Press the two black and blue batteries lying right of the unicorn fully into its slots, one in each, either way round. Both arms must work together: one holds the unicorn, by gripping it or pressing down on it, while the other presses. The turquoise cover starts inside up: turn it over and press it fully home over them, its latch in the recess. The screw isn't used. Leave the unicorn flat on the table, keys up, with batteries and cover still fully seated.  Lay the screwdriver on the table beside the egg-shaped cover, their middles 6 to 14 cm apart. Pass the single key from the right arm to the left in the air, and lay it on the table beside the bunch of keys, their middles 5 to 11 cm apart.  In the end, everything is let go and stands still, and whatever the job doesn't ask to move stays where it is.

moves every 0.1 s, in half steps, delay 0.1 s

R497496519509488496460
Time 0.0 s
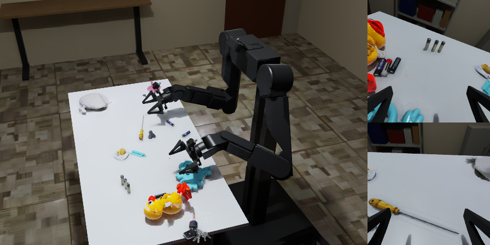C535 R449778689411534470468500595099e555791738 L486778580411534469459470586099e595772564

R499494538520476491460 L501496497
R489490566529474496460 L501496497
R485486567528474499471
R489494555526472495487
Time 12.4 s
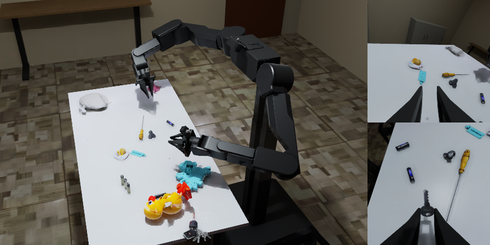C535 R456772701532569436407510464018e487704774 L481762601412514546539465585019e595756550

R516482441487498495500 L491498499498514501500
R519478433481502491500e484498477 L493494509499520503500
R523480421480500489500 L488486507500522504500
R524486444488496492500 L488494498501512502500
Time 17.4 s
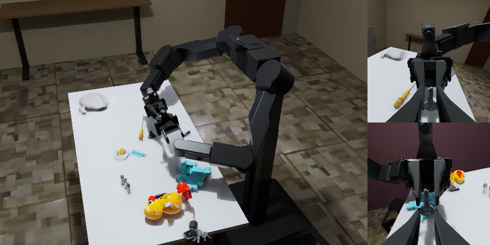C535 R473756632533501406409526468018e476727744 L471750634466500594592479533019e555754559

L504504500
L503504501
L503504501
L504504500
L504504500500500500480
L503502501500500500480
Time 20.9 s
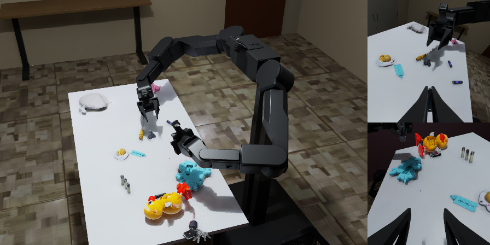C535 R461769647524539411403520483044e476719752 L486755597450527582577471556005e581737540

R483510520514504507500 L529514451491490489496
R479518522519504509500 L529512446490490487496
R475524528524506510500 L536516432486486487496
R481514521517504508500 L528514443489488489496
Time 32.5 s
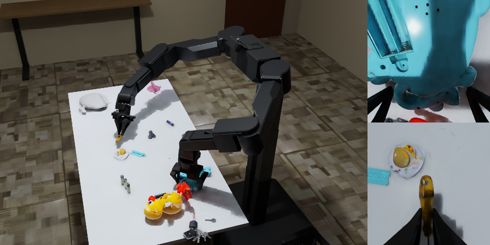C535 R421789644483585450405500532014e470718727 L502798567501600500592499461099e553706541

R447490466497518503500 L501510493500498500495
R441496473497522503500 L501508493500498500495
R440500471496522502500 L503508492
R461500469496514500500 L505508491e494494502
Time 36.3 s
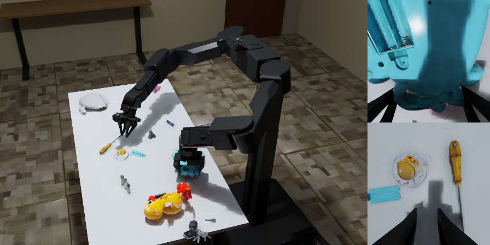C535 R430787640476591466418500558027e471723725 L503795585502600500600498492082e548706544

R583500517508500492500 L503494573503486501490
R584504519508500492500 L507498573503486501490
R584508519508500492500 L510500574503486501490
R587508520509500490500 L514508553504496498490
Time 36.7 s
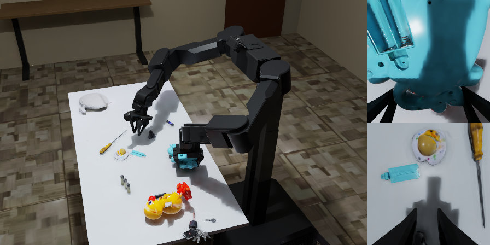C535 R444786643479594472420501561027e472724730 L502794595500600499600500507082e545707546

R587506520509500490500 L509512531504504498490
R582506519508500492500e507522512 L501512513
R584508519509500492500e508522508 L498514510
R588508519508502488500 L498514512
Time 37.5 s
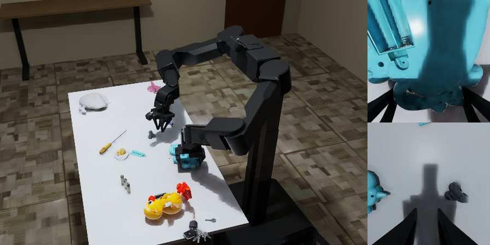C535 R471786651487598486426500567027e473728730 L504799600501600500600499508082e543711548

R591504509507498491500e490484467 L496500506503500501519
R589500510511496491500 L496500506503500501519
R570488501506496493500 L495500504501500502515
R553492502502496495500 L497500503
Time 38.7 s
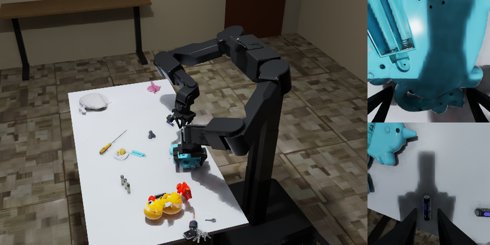C535 R496789656495600495428499569027e471726721 L504799601501600501600499508098e543711548

R501516502e498498496
R502518504e501500497
R502516506505502496500
R501510502
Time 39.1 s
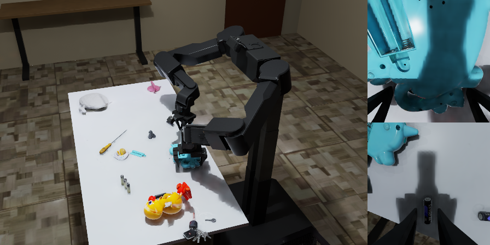C535 R497791656495600495427500569027e471726721 L504799601501600501600499508098e543711548

R500506500
R503504501
R503504501
R504506500
R503506503
R504504500
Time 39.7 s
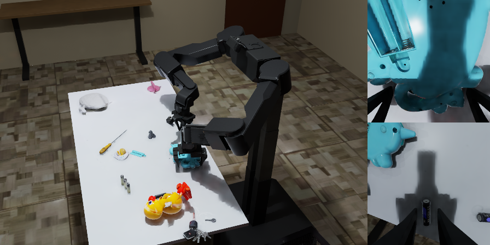C535 R496791656495600495428499569027e471726721 L504799601501600501600499508098e543711548

R504502500
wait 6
R503516503 L500470500
R506530504 L499442498
R504524505 L493448499
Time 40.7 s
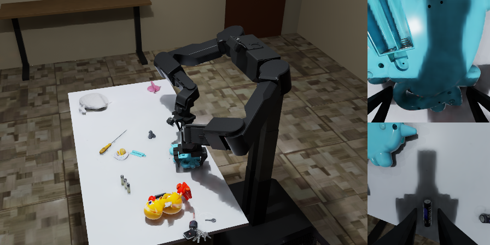C535 R497793656496600495428500569027e472727721 L505797601503600500600497508098e543711547

R500518504 L492462506512498512460
R494512501 L504480509523494514460
R494518502 L512482508530492515460
R494520502 L509484507531492517460
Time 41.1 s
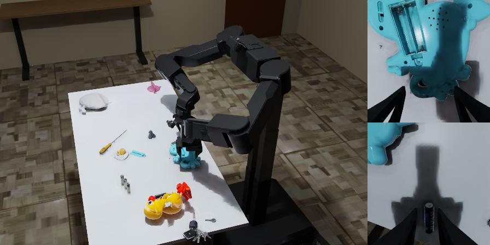C535 R498797657497600496428501569027e473730721 L502790604494599512599505509057e547708545

R492512501499500503494 L508480509531490517460
R492504501499500503494 L508478509531490517466
R492500501 L508480509529492518486
R492500501 L510482509531492517500
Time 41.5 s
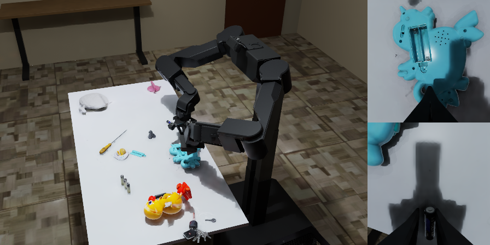C535 R498799656497600496428501569021e473732721 L502787608480592533597515518000e558711540

R492500501500502504485 L508482509531492517500
R493500505501502502485 L509484505529490516500
R497500503501500502494 L509490501517494508500
R498500501500500500494 L512500502517496508500
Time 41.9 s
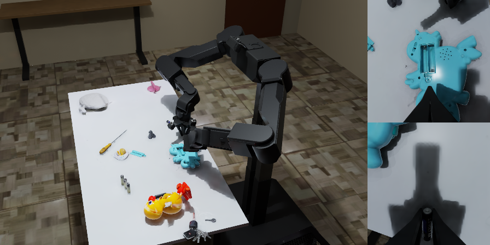C535 R498799656496600496428500569013e473732721 L501784610467580550594522527000e567714537

R498500501500500500494 L503502507527494517500
L510514498527490512500
L511518491521492508500
L502514490517492510500
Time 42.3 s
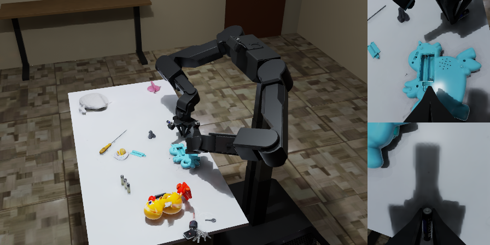C535 R498799656496600495428500569013e473732721 L502784613458566562590526534000e572717536

L500512485509492505500
L503510481
L499502483
L497500484
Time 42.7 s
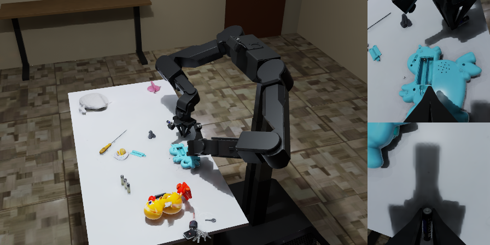C535 R498799656496600495428500569013e473732721 L502786614454560566589527537000e573720536

L500500485
L499500483
L499500487
L497500493
hold
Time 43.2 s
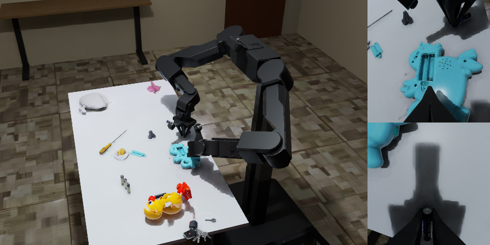C535 R498799656496600495428500569013e473732721 L502786612454560565588527538000e574719536

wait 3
R502478495500496500490 L503518492
R503458488498492501490 L507536486
R507448471493478503490 L509540490
R508444457488464503490 L509534501
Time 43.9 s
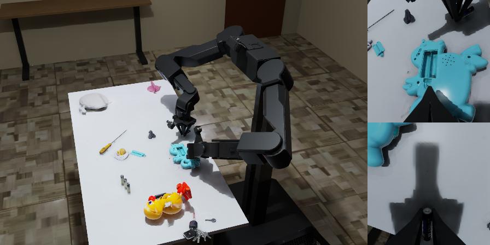C535 R497796656496600496426500567013e472730721 L501788610452560565588529539000e575720536

R508456453490460502490 L510526504
R507464449490460502490 L516524502
R506472443490460502490 L518526501
R504478438493462503490 L517526504
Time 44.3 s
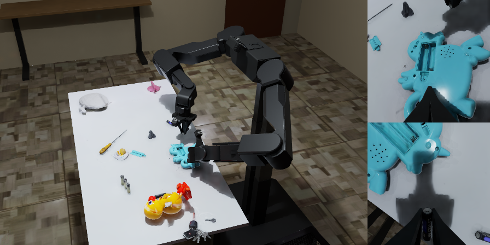C535 R498789648497599488411503545013e470722719 L502792609452560564588529539000e575721536

R501480436493462503490 L516526502
R502480434491462504490 L520528502
R501480436490464502490 L524534501499502494500
R501480436490464502490 L527538497499502494500
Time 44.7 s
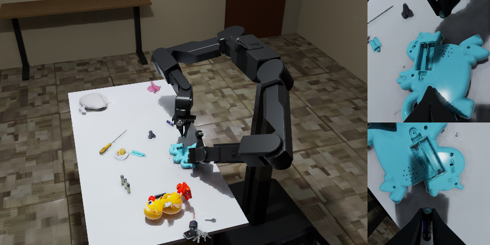C535 R498786637500598482402504519013e470718714 L502792609451558565587530539000e575722536

R502478434491464504490 L529544496499500492500
R502478434491464504490 L533550497498500490500
R502478432489464505490 L533548497497500488500
R498480440491468504490e503490462 L532548497496500486500
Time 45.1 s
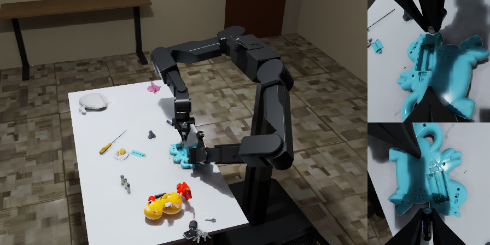C535 R498784627505597477400504493013e470714708 L502792609449555566586532539000e576722536

R496484456493480505490e504496472 L532548497496500486500
R500490459493484503490 L532548497496500486500
R510498463494478501490 L532548497496500486500
R509500464494480502490 L532548497496500486500
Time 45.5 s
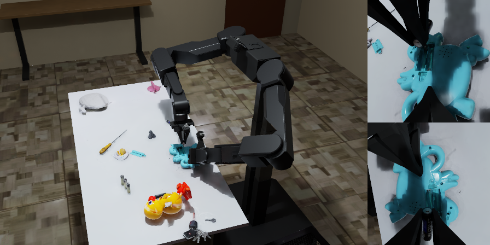C535 R497783620508596474403502478013e470714704 L502792609449555566586532539000e576722536

R505498470495486504490 L533548497496500486500
R507502482497492503490 L532548497496500486500
R510506487 L532548497496500486500
R516510491 L532548497496500486500
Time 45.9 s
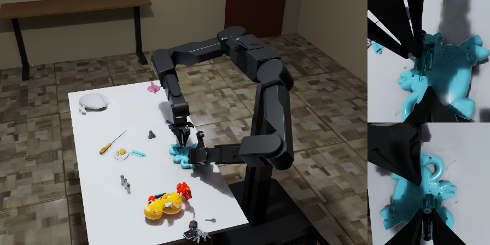C535 R496784617509596472404500472013e470714702 L502792609449555566586532539000e576722536

R516508491 L532548497496500486500
R516506491 L533548497496500486500
R515506489 L533548497496500486500
R518504490 L532548497496500486500
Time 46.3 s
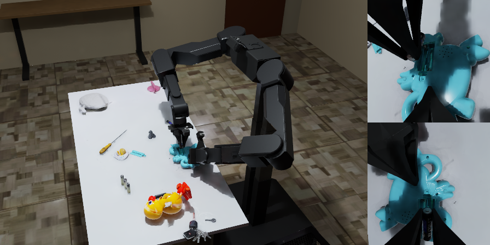C535 R495785617507596471404499472013e471714701 L502792609449555566586532539000e576722536

R520504491 L532548497496500486500
R520502491 L532548497496500486500
R520502491 L532548497496500486500
R520502491 L532548497496500486500
R520502491 L532548497496500486500
R517502493 L532548497496500486500
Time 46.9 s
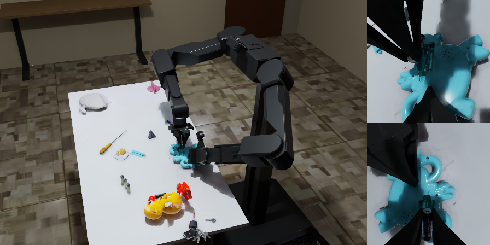C535 R496785616507596471404499471013e471714701 L502792609449555566586532539000e576722536

R510500498 L533548497496500486500
R504500500 L532548497496500486500
L532548497496500486500
L532548497496500486500
R499506503 L532548497496500486500
R499512507 L532548497496500486500
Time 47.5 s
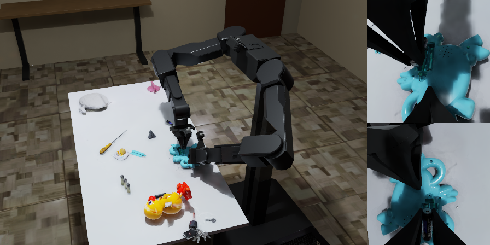C535 R497786615508595471405499470013e471714700 L502792609449555566586532539000e576722536

R498516510 L533548497496500486500
R496516510501502497490 L532548497496500486500
R494516511 L532548497496500486500
R493516509 L532548497496500486500
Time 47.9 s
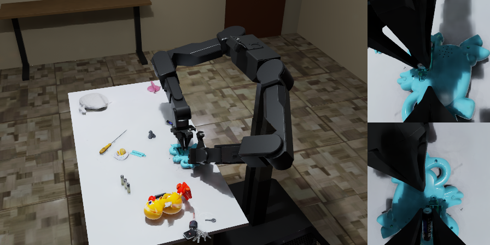C535 R499788616509595471405500469013e471716700 L502792609449555566586532539000e576722536

R489518511 L532548497496500486500
R487518510 L533548497496500486500
R487518510 L533548497496500486500
R489522511 L532548497496500486500
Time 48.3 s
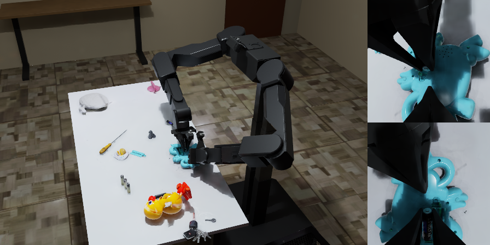C535 R499790616509595470405499468013e471717700 L502792609449555566586532539000e576722536

R492520517 L533548497496500486500
R495514519 L533548495496500486500
R493510520 L531548496496500486500
R493508520 L531548496496500486500
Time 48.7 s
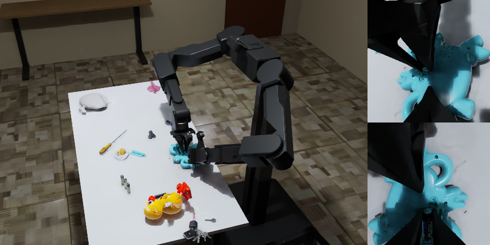C535 R498792617508595471405499470013e471718700 L502792610449555566586532539000e576722536

R494504516 L532548497496500486500
R495504513 L531548496496500486500
R496502510 L531548496496500486500
R496502510 L531548496496500486500
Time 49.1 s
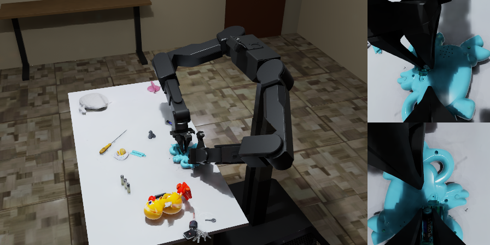C535 R498793617509595471405499470013e471718701 L502792610449555566586532539000e576722536

R496502510 L533548495496500484500
R495502509 L531548496496500484500
R498502505 L531548496496500486500
L531548496495500487500
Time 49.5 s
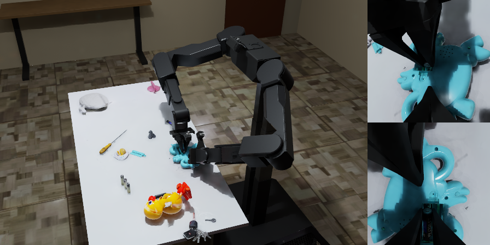C535 R497793618509595471405500470013e471718702 L502792610449555566586532540000e576722536

L531548496495500487500
L532548497495500487500
L532548497495500487500
R499500503502500499514 L531548496496500486500
R499500503502500499508 L531548496496502486500
R498500501500500500506 L533548495495500487500
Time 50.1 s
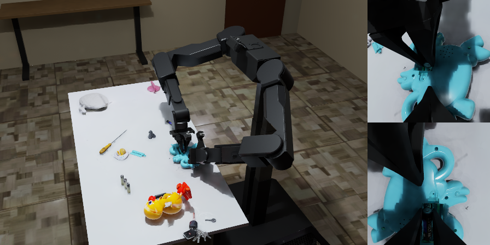C535 R497793619509595471405500470017e471718702 L502792610449555566586532540000e576722536

L531548496495500487500
L531548496495500487500
L531548496495500487500
R496478500 L531548496496500486500
R493458499 L531548496496500486500
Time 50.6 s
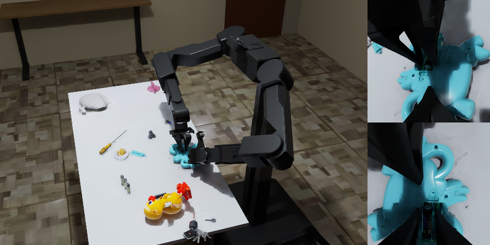C535 R497793619509595471405500470020e471718702 L502792610449555566586532540000e576722536

R492460497500500500487 L531548496495500487500
R492468491496500502487 L531548496495500487500
R493480490496500502494 L532548497496500486500
R496484491 L531548496496500486500
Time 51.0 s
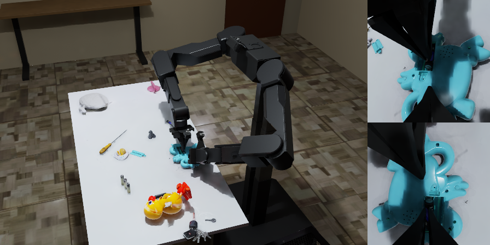C535 R497791620510596473405502470004e471717703 L502792610449555566586532540000e576722536

R496486491 L531548496495500487500
R496486491 L531548496495500487500
R499496492 L531548496496500486500
R503510492 L531548496495500487500
R505522496 L531548496495500487500
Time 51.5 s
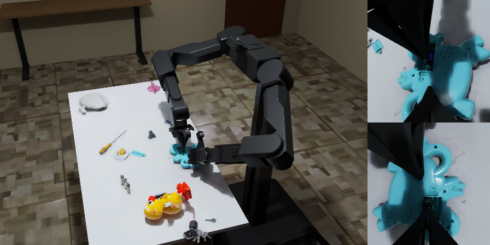C535 R497790620510596472405501470004e471716703 L502792610449555566586532540000e576722536

R503526497 L531548496496500486500
R498530501 L531548496496500486500
R500534504 L531548496495500487500
R504528505 L531548496495500487500
